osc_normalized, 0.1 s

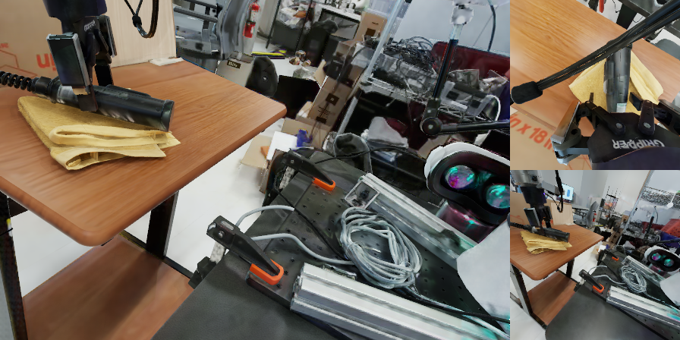R 607 106 46, -21 -15 -97, -57 82 0, 80. Camera 222 436 279, 28 -81 -52, -84 -47 28

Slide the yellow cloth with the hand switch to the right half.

[0.002, 0.002, 0.001, 0.000, 0.000, 0.000, -0.80]
